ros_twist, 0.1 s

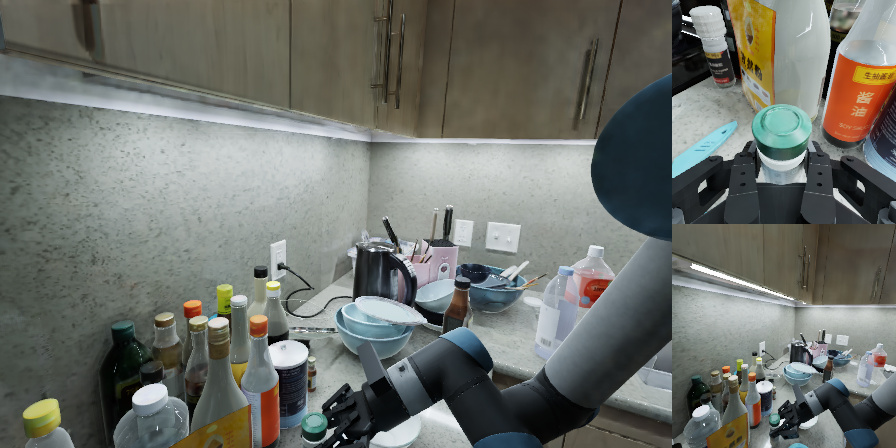R 658 241 80, 35 78 -52, 91 -42 0, 34. Camera 286 454 524, 82 -53 -21, -54 -84 3

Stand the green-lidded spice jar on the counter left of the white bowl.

twist: {linear: {x: 0.000, y: 0.000, z: 0.000}, angular: {x: -0.01, y: -0.01, z: 0.03}}
gripper: {position: 0.062}
